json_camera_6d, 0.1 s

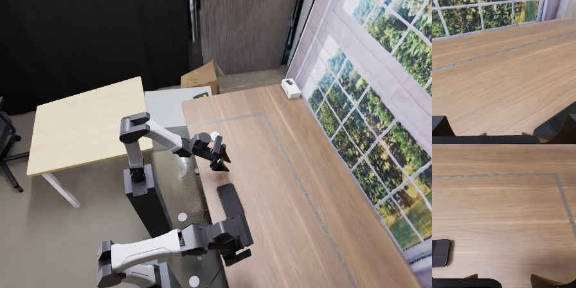R 73 363 951, 70 28 66, 23 78 -58, 73. L 56 106 1311, 91 35 22, -17 81 -57, 48. Camera 1197, 0 -59 -80
{"right": {"position": [0.073, 0.363, 0.951], "rotation": [0.674, -0.562, -0.479, 0.234, 0.778, -0.584], "gripper": 0.073}, "left": {"position": [0.056, 0.106, 1.311], "rotation": [0.375, -0.477, -0.795, -0.172, 0.807, -0.565], "gripper": 0.048}}

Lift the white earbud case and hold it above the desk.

{"right": {"position": [0.073, 0.364, 0.951], "rotation": [0.674, -0.562, -0.478, 0.234, 0.777, -0.584], "gripper": 0.073}, "left": {"position": [0.028, 0.062, 1.335], "rotation": [0.484, -0.373, -0.791, -0.285, 0.788, -0.545], "gripper": 0.074}}
